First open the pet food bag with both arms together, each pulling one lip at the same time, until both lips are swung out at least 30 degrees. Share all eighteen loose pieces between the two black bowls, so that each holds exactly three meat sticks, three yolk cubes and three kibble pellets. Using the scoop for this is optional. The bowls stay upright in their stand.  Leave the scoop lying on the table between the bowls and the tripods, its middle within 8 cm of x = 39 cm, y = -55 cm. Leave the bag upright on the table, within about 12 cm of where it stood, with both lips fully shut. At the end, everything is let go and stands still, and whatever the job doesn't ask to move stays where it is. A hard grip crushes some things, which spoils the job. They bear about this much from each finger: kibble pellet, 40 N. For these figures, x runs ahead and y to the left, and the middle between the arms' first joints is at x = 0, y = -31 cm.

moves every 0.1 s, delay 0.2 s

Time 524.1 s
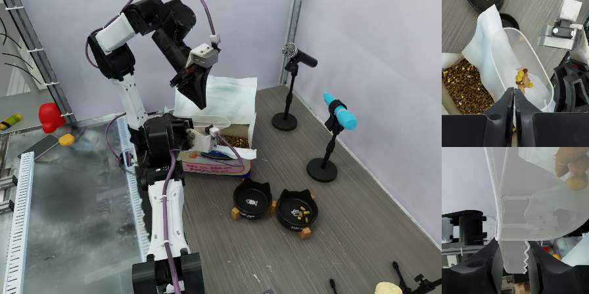C546 R466628399515515598511598483026 L489616396558567453438498421000

R524518465492494499490 L500504500
R523520467492492499490 L500503500
R523521469492490499490 L501503500
R521523469492488499490 L493512489502496503500
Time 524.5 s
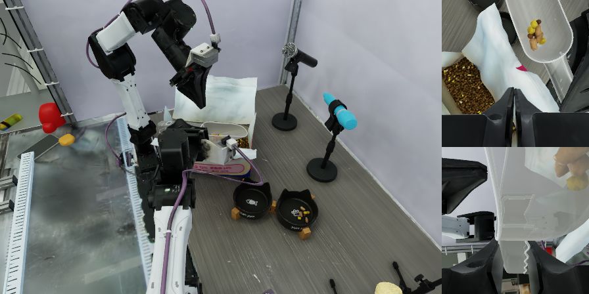C546 R477624387516513598510598486026 L489615396558567453438499421000

R518523470493486500490 L486520479502493503500
R516524471493485501490 L480528471502490504500
R514526472494484501490 L481531472502486503500
R512527473495483502490 L485526474501482501500
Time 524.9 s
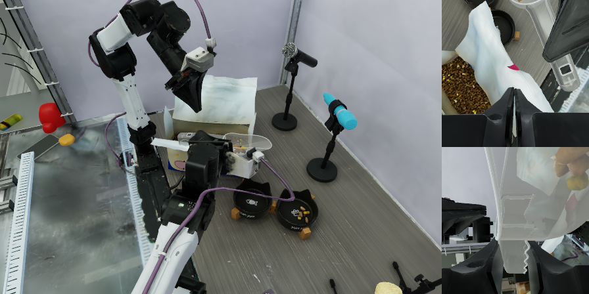C546 R491626377516515598511598483026 L485618392556569454438499422000

R511527473496482502490 L487523474500481500500
R511527473497482502490 L488525474499480500500
R512525474498482502490 L490530474500480500500
R513527475498483503490 L490535473502480501500
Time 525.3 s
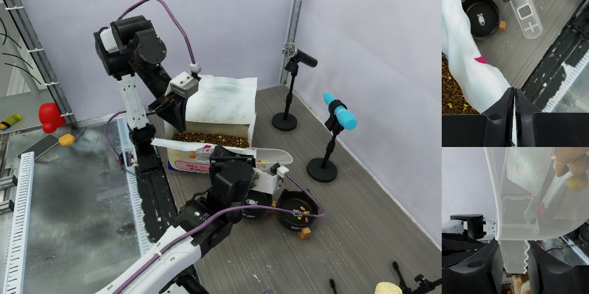C546 R501630369511518598512597481026 L476625382558571460444499417000

R514527474498483503490 L494541479502483500500
R514523473500483502490 L498546486502486499500
R514517473501484501490 L501550493502488499500
R503504482503486499490 L503547496499491498500
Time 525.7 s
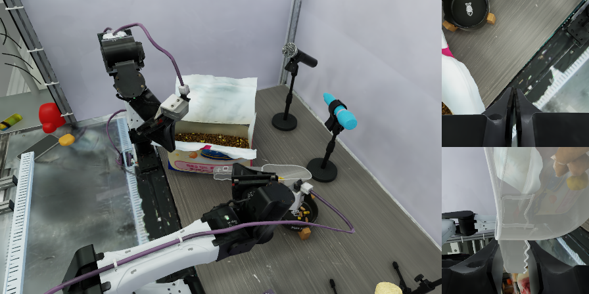C546 R512639361504523597509597477026 L470634373561573469455499411000

R492496490504488497490 L505542497497494497500
R483493496505490498490 L506542499496496496500
R484490498505492500490 L506528501496497496500
R488489499504494500490 L507516501496497496500
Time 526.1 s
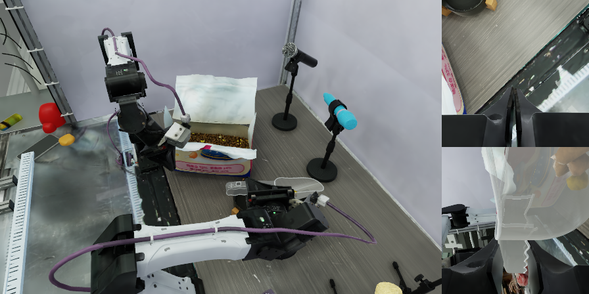C546 R518645356497525597510596476026 L469651373561575476461502408000

R490489499504495501490 L508502511497498496500
R492491499503496501490 L509497522498498497500
R494494500502498501490 L510490536500498498500
R497497500 L511485543
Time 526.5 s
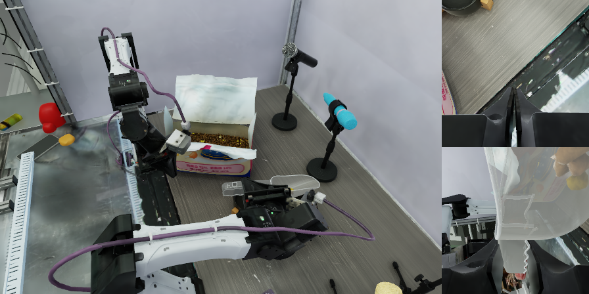C546 R516643355493523597513597478026 L469655373563573473461499408000

L507491535504500499500
L503494536507502501500
L502494538508503502500
L502497532508503502500
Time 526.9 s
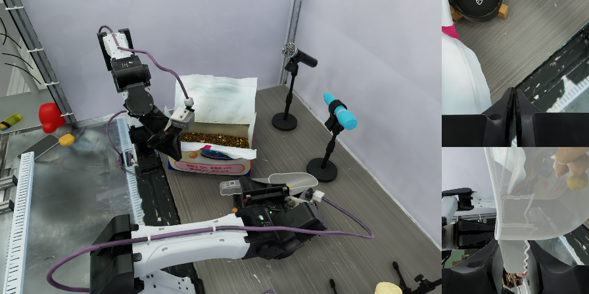C546 R514642355491521597513597480026 L472648382566569471465495406000

L503491539507502501500
L501492545509503502500
L501496544509503503500
L501497549510503503500
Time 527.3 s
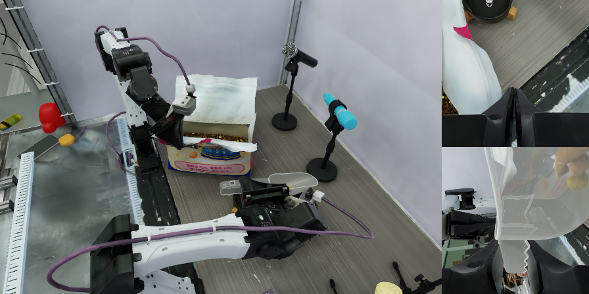C546 R514642355491521597512597480026 L473643389567568470465493407000

L499499549510504503500
L499502544510504504500
L498505545509505504500
L498506541507506504500
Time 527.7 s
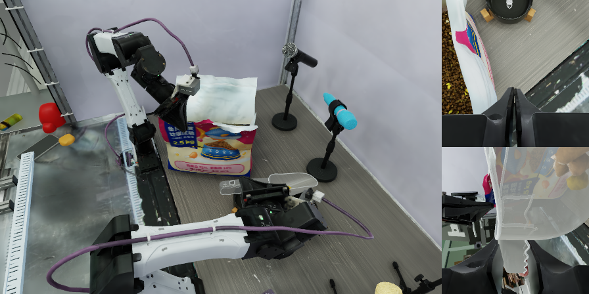C546 R514642355491521597511597480026 L476638402568568472467494406000

L499506538506507504500
L497508524505507503500
L496510516505509504500
L496511513504509504500
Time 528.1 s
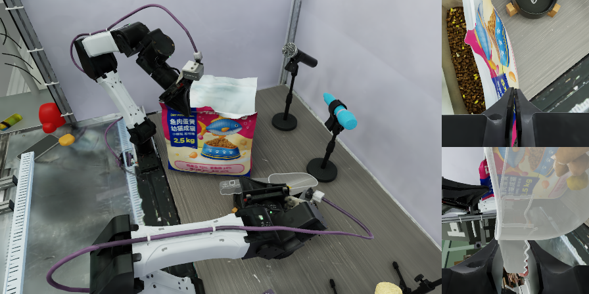C546 R514642355491521597512597480026 L477636416568569476470497405000

L498512515504507504500
L499512515504505504500
L498512510503506504500
L498512508503506504500
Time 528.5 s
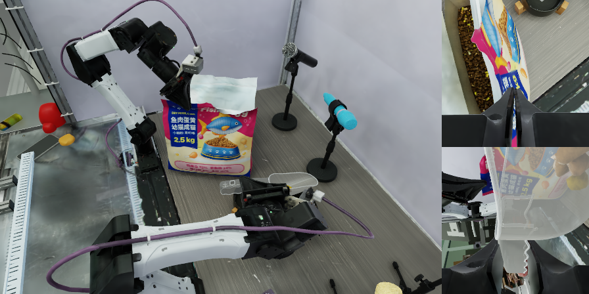C546 R515642355491521597512597480026 L477636421568569475468498405000

L498512508502506504500
L498512508502505504500
L498512508502505504500
L497512505502505504500
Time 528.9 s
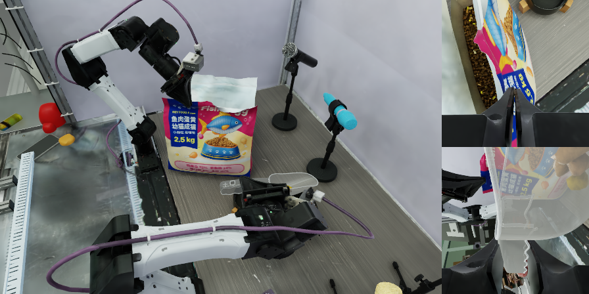C546 R515642355492521597512597480026 L477636424568569475467498406000

L497512502502505504500
L497512500502505504500
L497512499502504504500
L497512500501503504500
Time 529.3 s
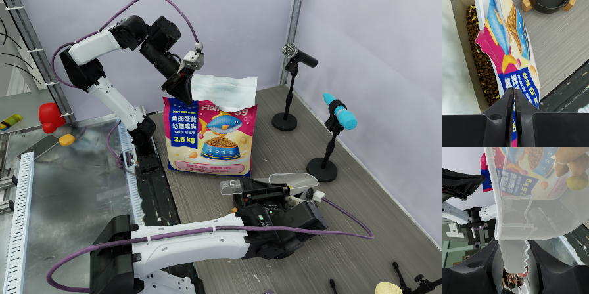C546 R515642355492521597512597480026 L477636426568569475466499406000

L497512500501503504500
L498510500501502503500
L498506500
L499503499
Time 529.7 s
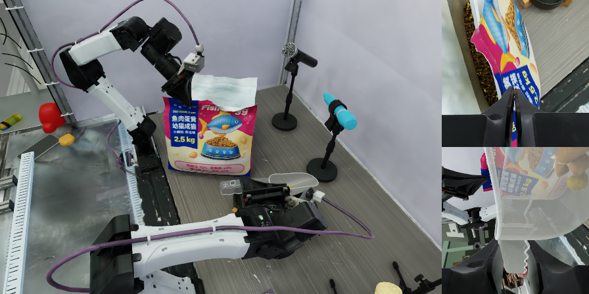C546 R515642355492521597512597480026 L477637426566570474464499407000

hold
hold
hold
hold
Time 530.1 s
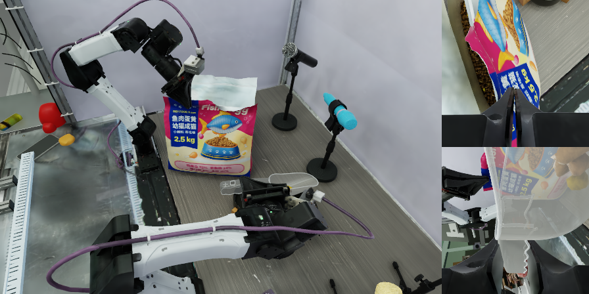C546 R515642355492521597512597480026 L476638426565571473463498407000

R489509506500498502490 L501494499
R478517513500496502490 L501488497
R468525518500495503490 L500482494
R477520514500498503490 L501481494
R482518515500500502490 L504472505498498497500
R484519517500501502490 L506466516497496496500
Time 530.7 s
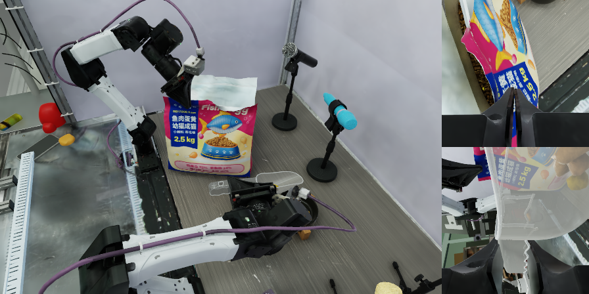C546 R506647359485521597511597481026 L476637425563572472461499408000

R477525521499499503490 L509457523497497494500
R484520516 L506465516497500495500
R487518517500501502490 L505481518498502498500
R486519518500502501490 L505494524499501500500
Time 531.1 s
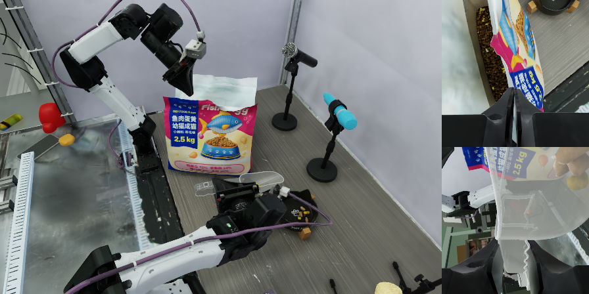C546 R497653363479521595509598480026 L479628431568569477468499405000

R478524521500500502490 L508498534499499501500
R483519517 L508496526
R489516518501502502490 L509496523499503498500
R492515519500502503490 L510496525499503497500
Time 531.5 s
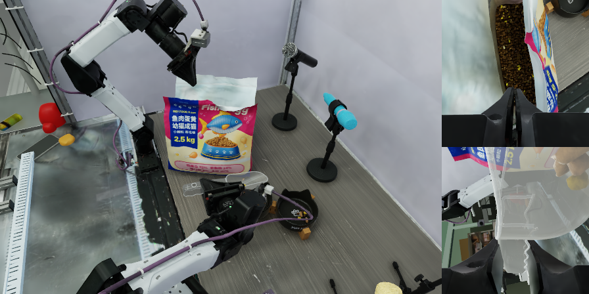C546 R488660368473522594507598479026 L481627442569571482476499403000

R487520521499500504490 L511497532499501497500
R489517517499501504490 L510496526499501497500
R496512512498503506490 L511495525499502497500
R503504509498504508490 L512496527499501497500
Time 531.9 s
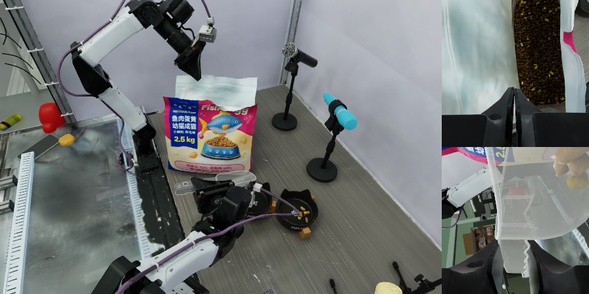C546 R482665373469523592504597477026 L484630453567572485481497402000

R505504508496504511490 L513495534500499496500
R503506506495503510490 L511495527500499496500
R503503505495502511490 L513495527500500496500
R504500504495501511490 L515494530501500495500
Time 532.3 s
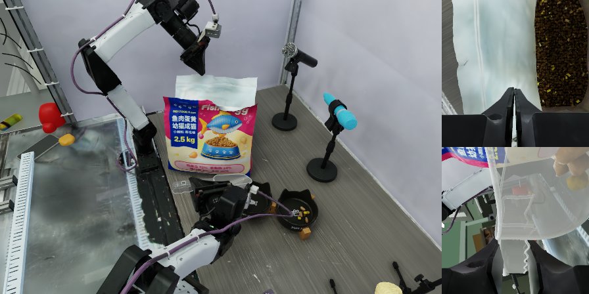C546 R480668375468524592495596473026 L487632464567573487485496401000

R506500504494501513490 L517494539501498495500
R506498503496500511490 L515495532501498495500
R507494503496499512490 L516494533501498495500
R508492503495499513490 L517493534502498494500
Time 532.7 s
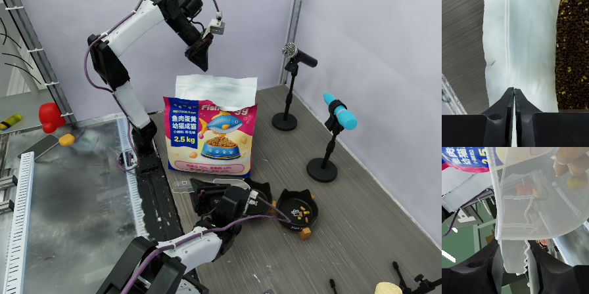C546 R480670376466527590484593466026 L489634474566574490490495401000

R509492504494499515490 L519493541502497494500
R506493503495499513490 L517494534502498495500
R507494502495499514490 L515505528501498495500
R509492502495499516490 L513514523502499495500
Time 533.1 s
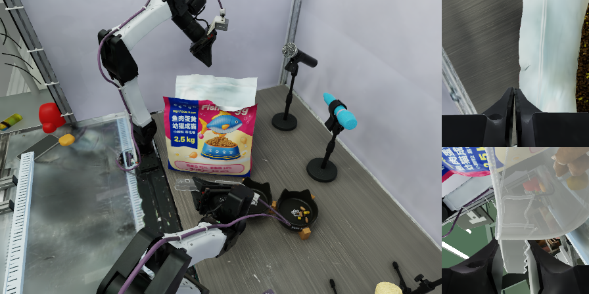C546 R482670376463527589474588462026 L492636485566575493495495400000

R513490503495499517490 L512523523502498495500
R514489504495499518490 L510533517501499496500
R513488504495498519490 L510535511502500495500
R513488503496498519490 L509536507503501494500
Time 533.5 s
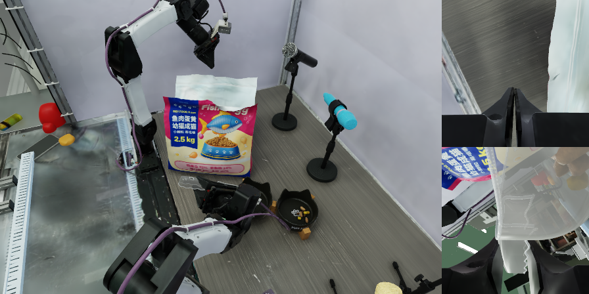C546 R485669377460527587462582457026 L494644492565575495498495400000

R511489502497498516490 L508521505504501493500
R512488502497498516490 L508503504506501491500
R513487503497498516490 L509491503506501491500
R516486504496498518490 L506486492504501492500
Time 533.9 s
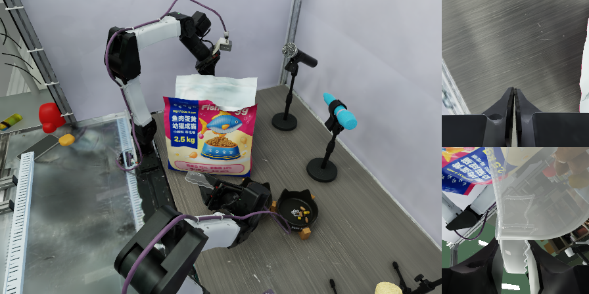C546 R488668378456525586450573453026 L494659492564577493499492400000

R517487504496499518490 L503485482503501494500
R516488503496498519490 L501478470501501495500
R516488503496498518490 L500472462500500496500
R513489502497498515490 L500473468
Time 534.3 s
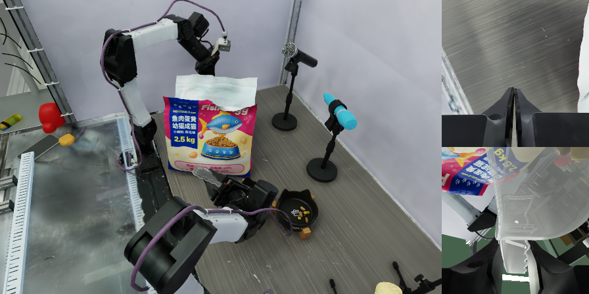C546 R492665380453522585441564451026 L494658491567574496498497400000

R514488502497498515490 L496475466498498499500
R514488501497498516490 L494477461495498501500
R514490501497499515490 L494481462494498502500
R514490502497499515490 L491481455493498503500
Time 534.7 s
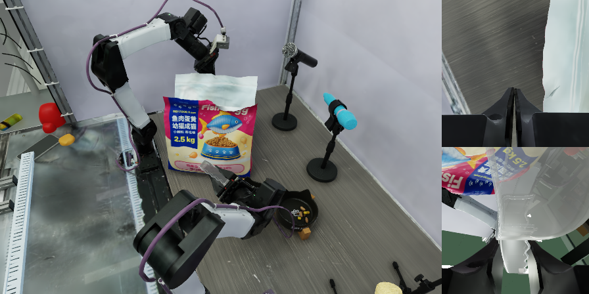C546 R496663381450518585434555449026 L495650484571571499496503400000

R514489502497499515490 L489482455494497503500
R515488503497498514490 L491479458496496501500
R512490502499498510490 L491476457498496499500
R508493500499498507490 L491475458498495499500
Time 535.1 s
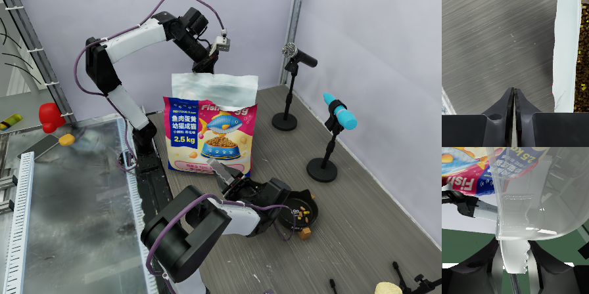C546 R500661382449516584427545448026 L494647471568573495493499400000

R504496498499498506490 L492477461498494499500
R503497498499499505490 L492482461498494499500
R503497498500499504490 L492487463498493499500
R503497498500499504490 L493490464498492499500
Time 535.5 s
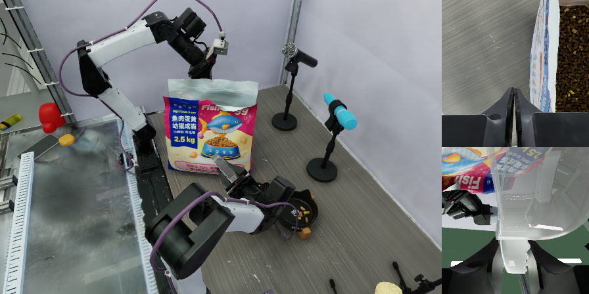C546 R501660383448514584426541447026 L492642456568573493491500400000

R503498498500499503490 L494493477498492499500
R503498499 L495497483498491500500
L497500487498491501500
L497502486499493501500
